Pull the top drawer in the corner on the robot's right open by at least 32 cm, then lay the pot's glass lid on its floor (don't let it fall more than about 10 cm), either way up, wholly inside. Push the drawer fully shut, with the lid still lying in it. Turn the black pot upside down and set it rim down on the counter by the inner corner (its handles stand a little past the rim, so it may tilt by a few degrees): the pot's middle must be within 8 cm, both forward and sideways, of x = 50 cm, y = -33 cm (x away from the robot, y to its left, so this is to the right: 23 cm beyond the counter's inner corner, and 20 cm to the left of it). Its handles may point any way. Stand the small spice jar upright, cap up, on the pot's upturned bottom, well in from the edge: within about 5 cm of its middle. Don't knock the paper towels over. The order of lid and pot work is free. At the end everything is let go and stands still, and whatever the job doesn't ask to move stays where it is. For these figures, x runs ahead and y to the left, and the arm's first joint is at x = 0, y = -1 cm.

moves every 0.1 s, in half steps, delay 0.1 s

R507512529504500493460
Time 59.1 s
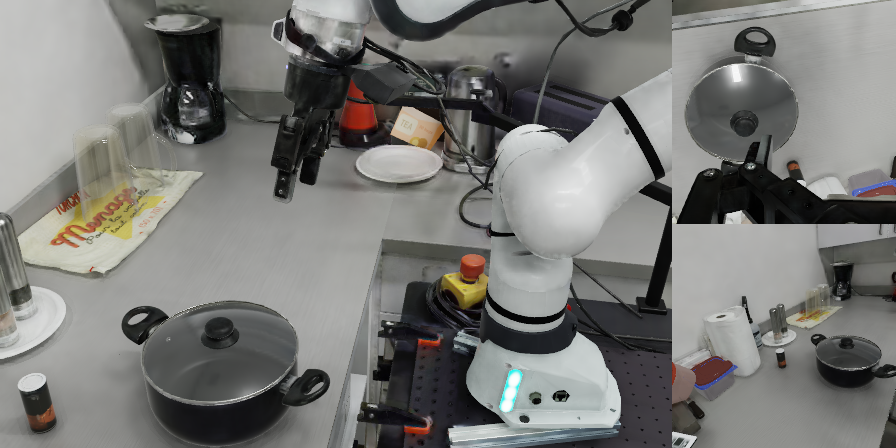C530 R491600446480597484471478407088e625541453

R512526557507498488460
R525546605513498475460
R532562642517496468460
R536572665519496460460
R538576673518494458465
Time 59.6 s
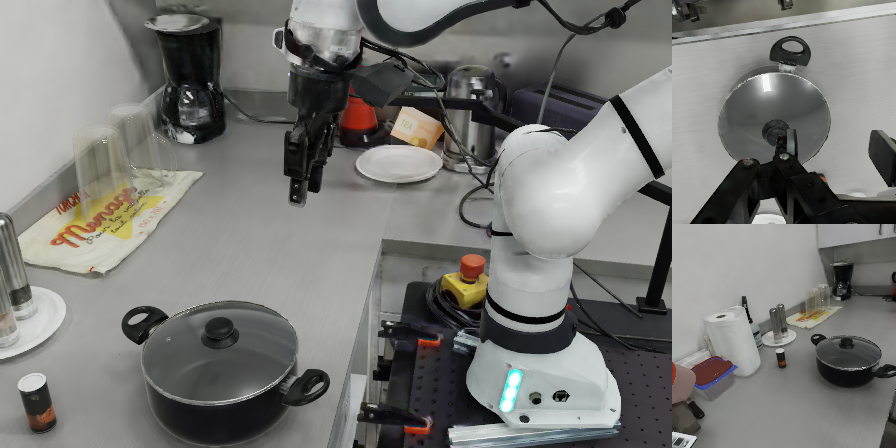C530 R495607459489599491469488406051e621538452

R538576673519494456475
R536572672519494456485
R535568674520494454495
R531566674519494456500
R530566675518494455500
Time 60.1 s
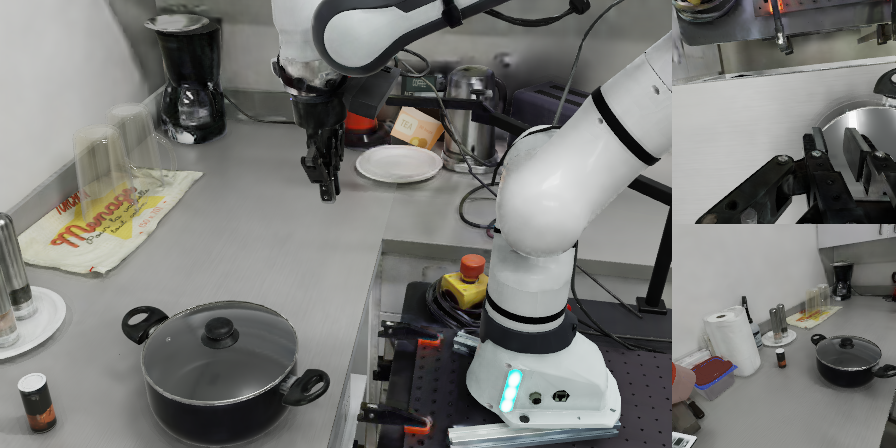C530 R504622490514599504470509405021e606529451

R527570676517494457500
R533576675517494459500
R537582670516496461500
R548590663516496463500
R556594658514498466500
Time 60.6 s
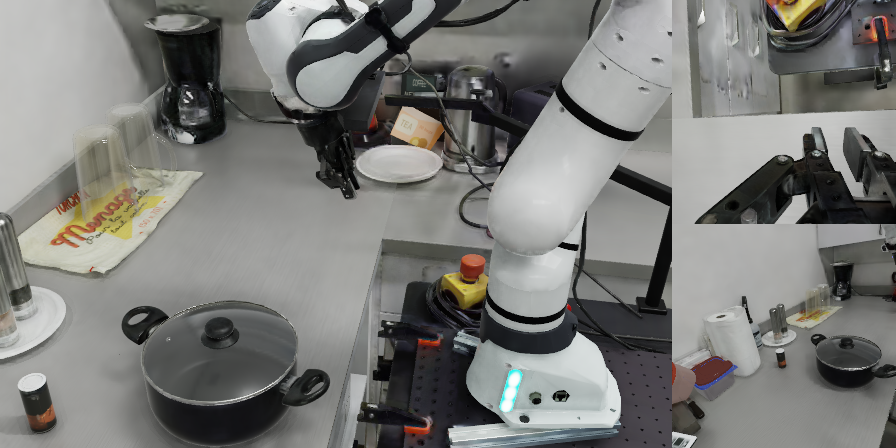C530 R513636520538591517476527407021e583522458

R568600648512500470500
R576602641513504473500
R586608631512506477500
R590610624513506480500
R595614618512508482500
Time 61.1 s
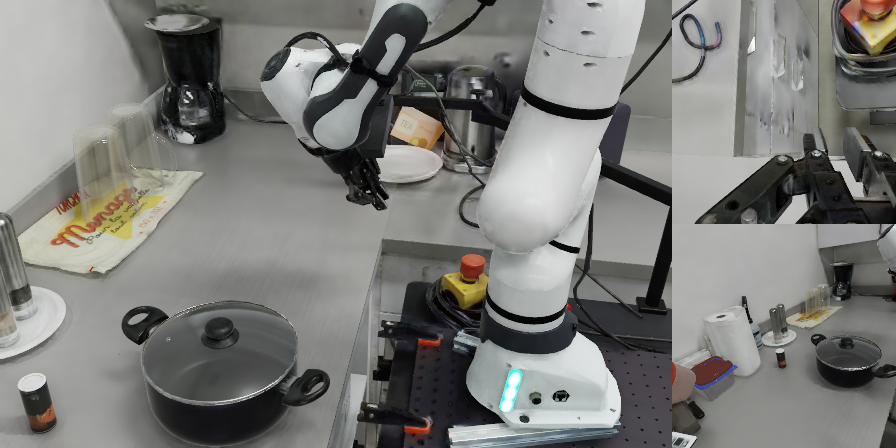C530 R528654544554581523482538409021e563523471

R597616614511508483500
R599616615511508483500
R599618615511508483500
R604622611510506482500
R606626607509504484500
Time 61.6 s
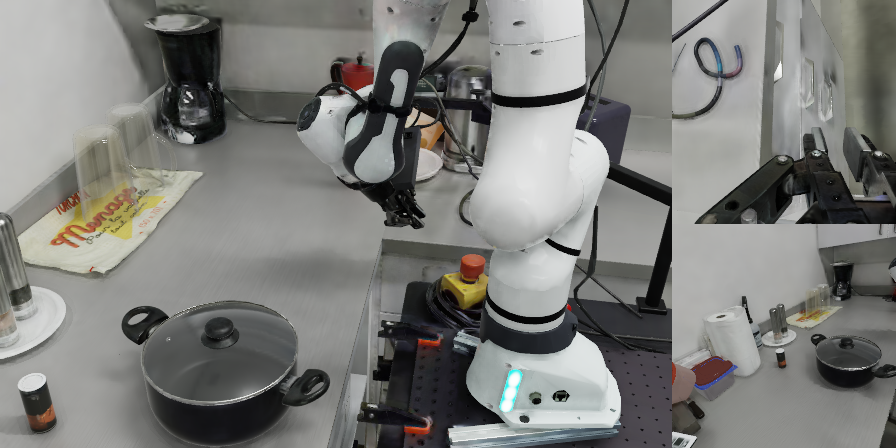C530 R548674562563573525482545412021e548531488

R612630595504498484500
R615634585501494485500
R612626570498492487500
R606618560497490489500
R581594548498490492500
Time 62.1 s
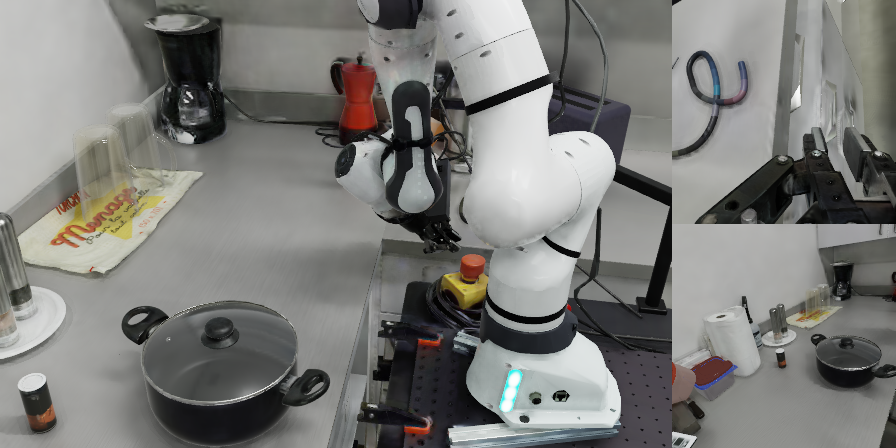C530 R570696574570567525488545412021e537547507

R559572541498492495500
R529544534499494497500
R510522528
R499508522
R497502519
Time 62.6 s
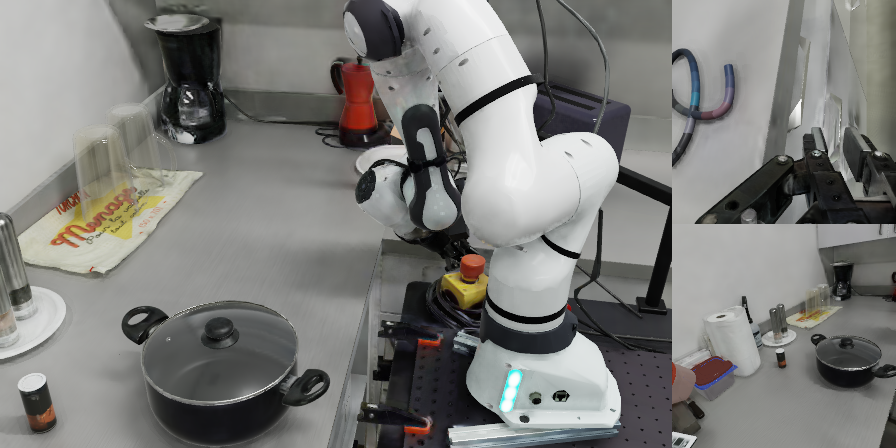C530 R580707578572565525493543410021e534558516

R497500514
R498500512
R501500512
R502502508
R503502504
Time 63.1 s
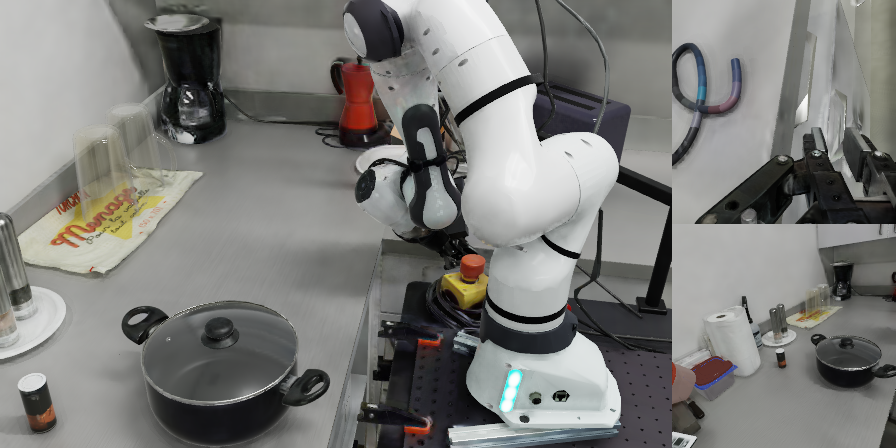C530 R580707579571565527494544410021e534558516

hold
hold
hold
hold
R522518505508500498500
R545536509514500496500
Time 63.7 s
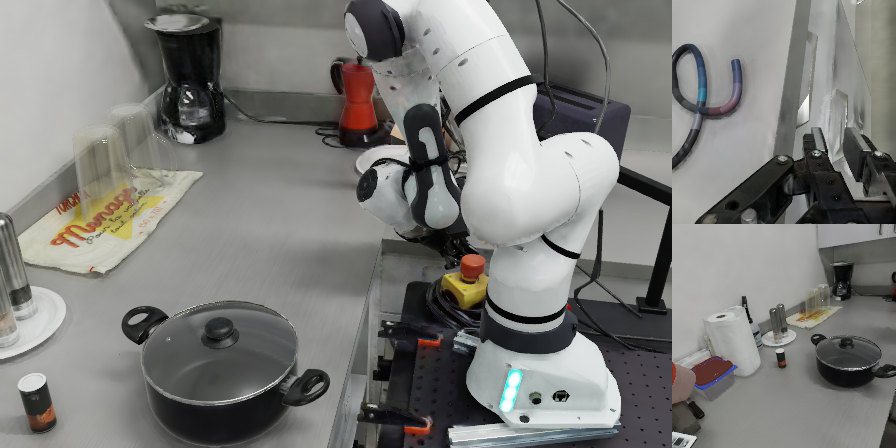C530 R580707580571565527493544411021e534560517

R572556514521500495500
R589568516526500494500
R583566520531502494500
R570556522532504495500
R551542523533506498500
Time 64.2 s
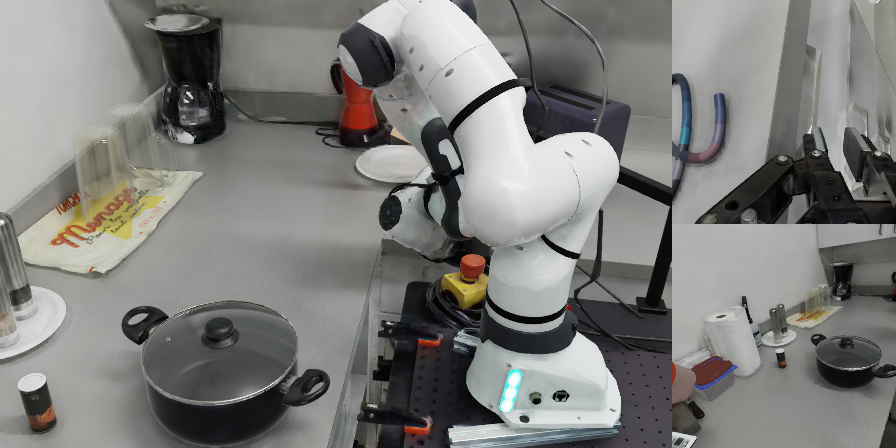C530 R594715581573559535493557418021e531570522

R539528525532506499500
R531518526532506499500
R526510528530506498500
R521506529526504498500
R515506531522502498500
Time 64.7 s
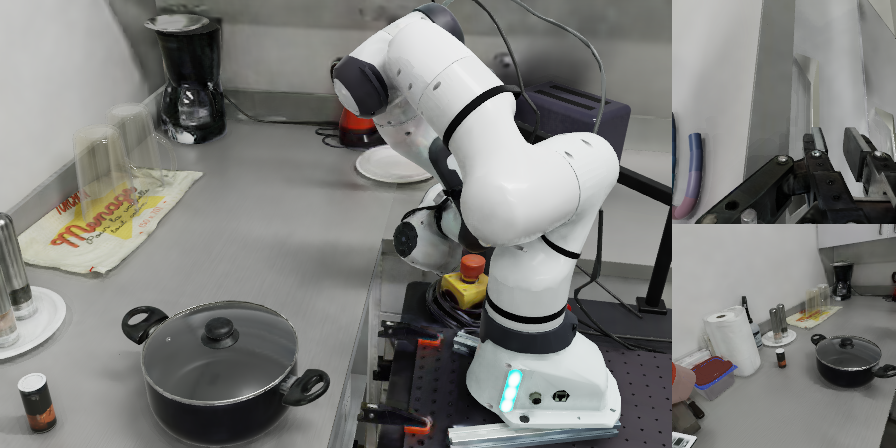C530 R602722583574554541488570430021e529581525

R512504532517500498500
R512504532514500499500
R509500525513500498500
R508498518508500498500
R506494515506500497500
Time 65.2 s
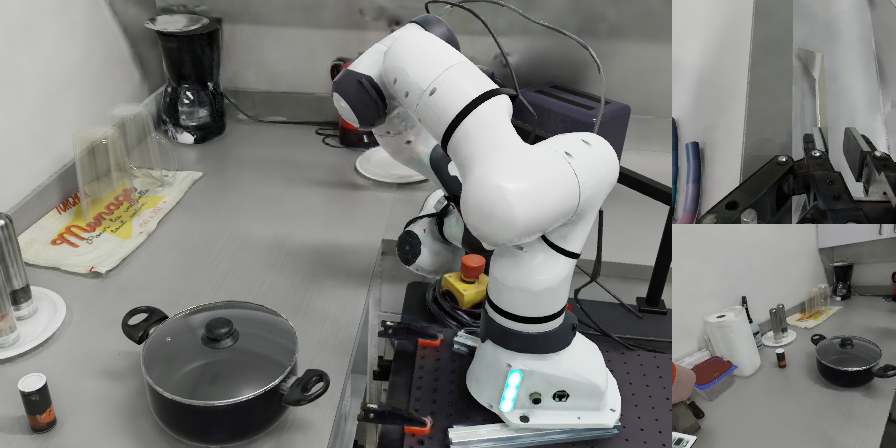C530 R603724586574551544486575436021e528586526

R506492515505500496500
R506492515
R506492515
R506492515
R506492515
R504496509
R503500504502498496500
R503502504
R501506503
R501510503
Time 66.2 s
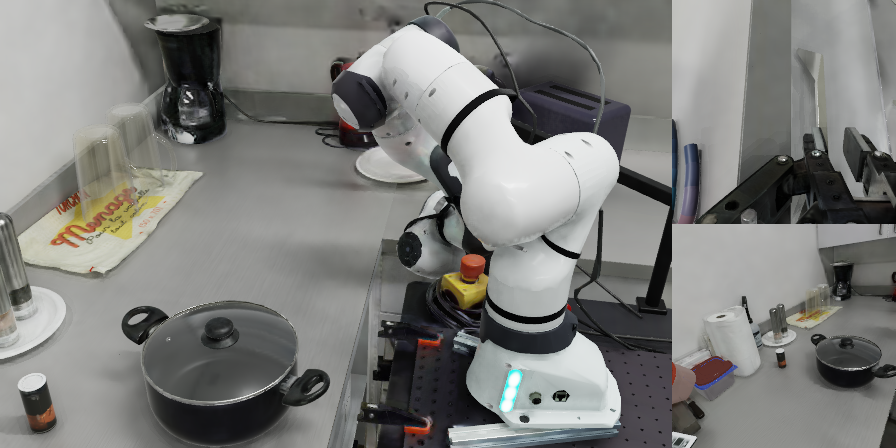C530 R604725586574551544486576436021e528586526

R501514503499500497500
R501518503
R501522503
R501524503494500499500
R500526500493500501500
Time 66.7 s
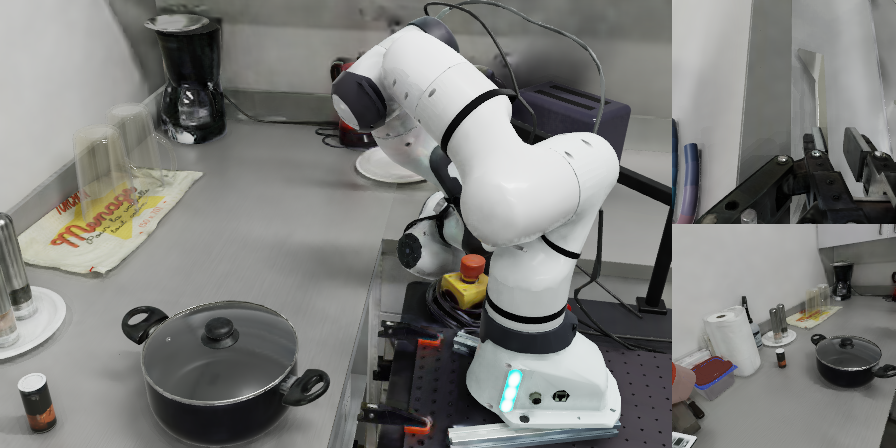C530 R604725586574550545487576436021e528586526

R500526496491500500500
R499526490488500501500
R496524482486500501500
R495524472481502501500
R492522464477504501500
R491522454472506501500
R488520446467508502500
R487520441460510503500
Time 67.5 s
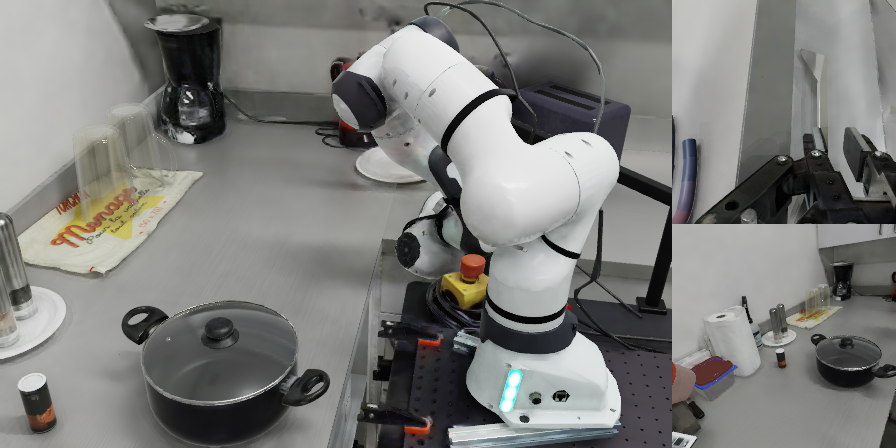C530 R604724586575550543489573433021e528586526

R486518433454512505500
R484518428450514505500
R483516422444514506500
R481516417440512506500
R478512402435510506500
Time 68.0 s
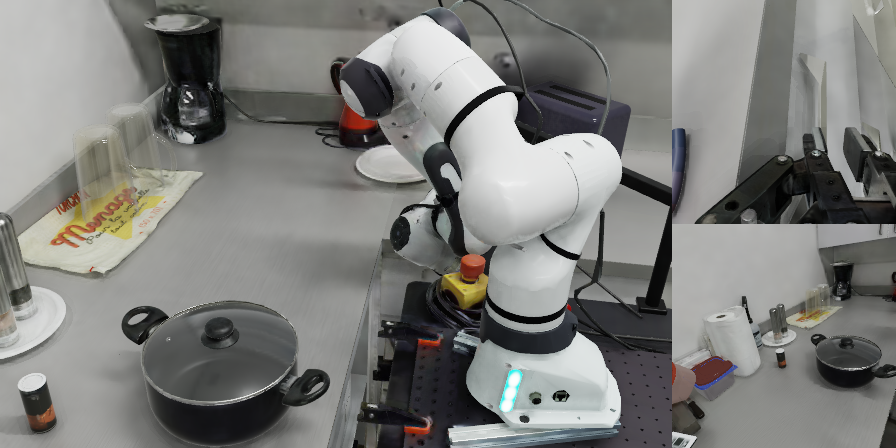C530 R603724583578555529489558419021e532582527

R476510389433510507500
R472508371433510511500
R469504356434510517500
R470502359444510520500
R473500365453508520500
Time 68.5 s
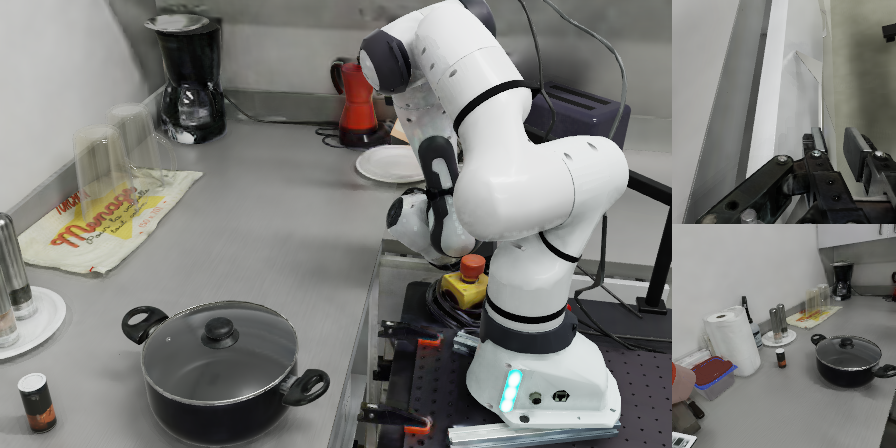C530 R601724572578563507485529405021e541575529

R462476402467506519500
R449456434476504519500
R415442463487502529500
R385430490497496539500
R355414512505492550500
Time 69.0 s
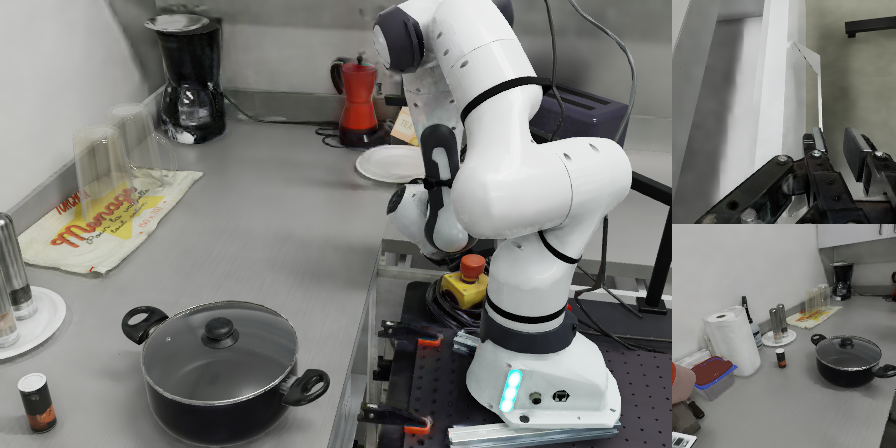C530 R595722565571570499483516403021e546567527

R343402522508490557500
R347416526509490550500
R356436527510492544500
R364468524508494536500
R367494523508496532500
